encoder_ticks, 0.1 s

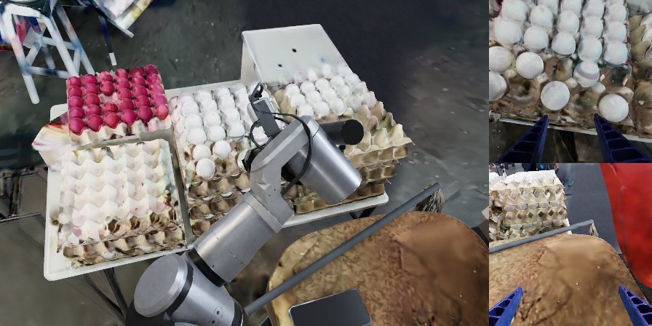R joints 42 -55 -7 -133 -23 2 -65, 334 -318 272, 92 26 -29, 26 -97 -3, 103. L joints -69 31 -29 -75 20 92 21, 617 205 333, 62 26 -74, 53 -84 15, 52. Camera 126 224 953, 60 2 -80, 12 -99 6
2530,1428,1970,535,1788,2067,1309,103,1262,2406,1722,1195,2271,3093,2285,52

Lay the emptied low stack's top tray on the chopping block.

2530,1428,1970,535,1788,2067,1309,103,1291,2426,1737,1143,2273,3113,2259,52
